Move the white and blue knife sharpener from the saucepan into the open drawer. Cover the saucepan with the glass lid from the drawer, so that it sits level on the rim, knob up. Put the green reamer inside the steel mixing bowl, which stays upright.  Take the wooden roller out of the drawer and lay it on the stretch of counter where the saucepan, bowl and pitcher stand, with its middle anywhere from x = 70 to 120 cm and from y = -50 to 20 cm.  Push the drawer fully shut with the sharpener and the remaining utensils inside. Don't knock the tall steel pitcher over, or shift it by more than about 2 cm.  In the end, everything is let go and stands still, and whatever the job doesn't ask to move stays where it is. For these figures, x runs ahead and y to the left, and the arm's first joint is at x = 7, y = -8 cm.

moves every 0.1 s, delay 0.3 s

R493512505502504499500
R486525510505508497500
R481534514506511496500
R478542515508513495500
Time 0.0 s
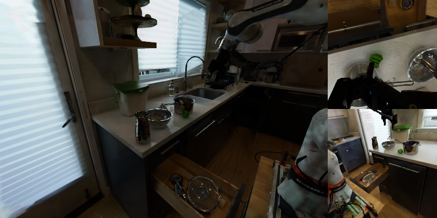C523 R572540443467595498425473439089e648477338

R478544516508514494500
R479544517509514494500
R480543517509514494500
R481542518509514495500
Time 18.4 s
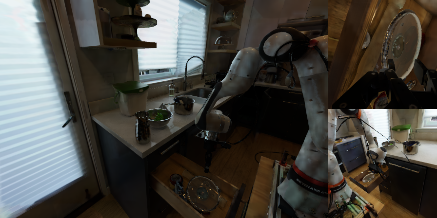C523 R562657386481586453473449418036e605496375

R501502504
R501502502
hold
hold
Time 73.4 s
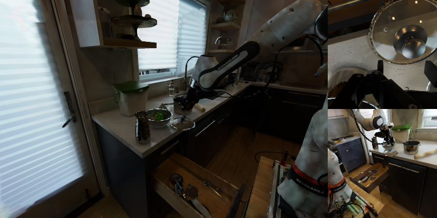C523 R538587446482594528415500447065e627479352

R500498492502500502505
R499498492502500502500
R499498491503501503500
R500498492502501503500
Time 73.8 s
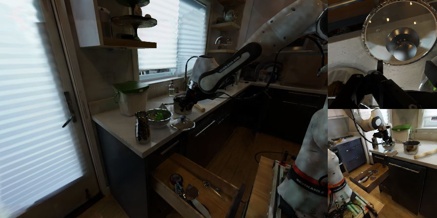C523 R537587444482594529416501446071e627479351

R502498494502501502500
R504498496
R505498498
R505498498
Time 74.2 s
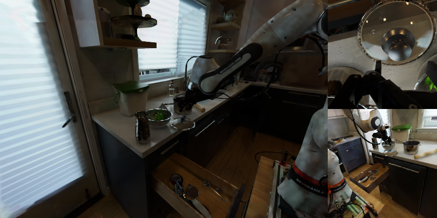C523 R535587442482593531416501446071e627479351

R505498498
R505498498
R505498499
R504499500
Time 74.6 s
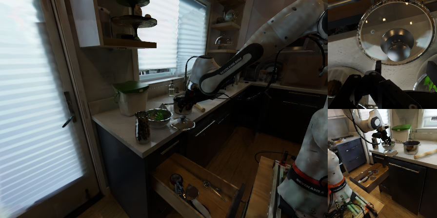C523 R535587442481593531416501446071e627479350

R502500501
hold
R498501501
R498501501
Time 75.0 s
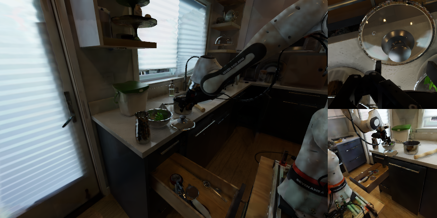C523 R537586441481593532415500447071e628478349

R498501501
R498501501
R499500501
R499501501
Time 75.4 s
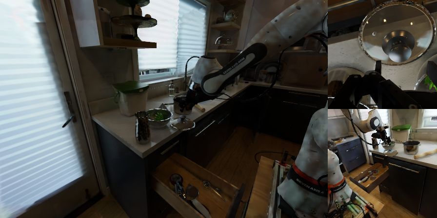C523 R537586441480593532415500447071e628479350

R499501502
R499500502
R496513505
R494522508
R492529510
R492531510
R493525509
R493519510
R493514510
R494511510
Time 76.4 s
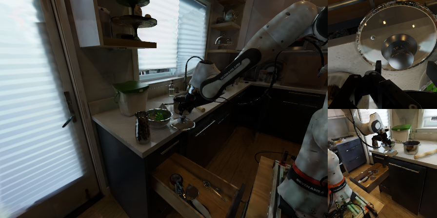C523 R535595443480593532416500446071e624480353

R494510509
R494510509
R495510509
R495509508
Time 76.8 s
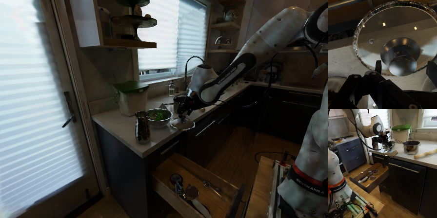C523 R534599444480593531416500446071e621481356

R495508508
R496506507
R496503507
R497502506
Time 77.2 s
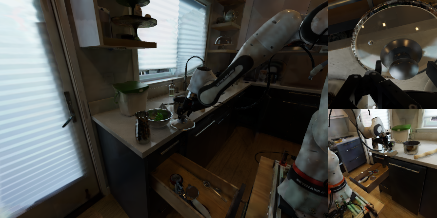C523 R534601444480593531416500446071e620482357

R497501506
R497501505500500501460
R497501505500500501460
R498501505500500500460
